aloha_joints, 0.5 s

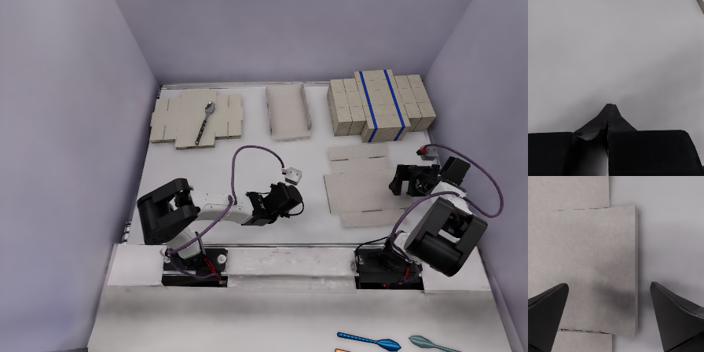R joints -36 71 29 -15 -31 -28, 248 -395 48, 67 14 -72, 7 -99 -12, 86. L joints -68 88 39 -3 -29 -34, 186 14 46, 64 -33 -69, -42 -91 4, 0. Camera -195 47 964, 46 4 -88, 1 -100 -4
[-1.191, 1.534, 0.687, -0.055, -0.500, -0.598, 0.00, -0.625, 1.233, 0.505, -0.267, -0.539, -0.490, 0.99]

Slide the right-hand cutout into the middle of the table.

[-1.191, 1.534, 0.687, -0.055, -0.500, -0.598, 0.00, -0.603, 1.305, 0.414, -0.051, -0.523, -0.472, 1.00]
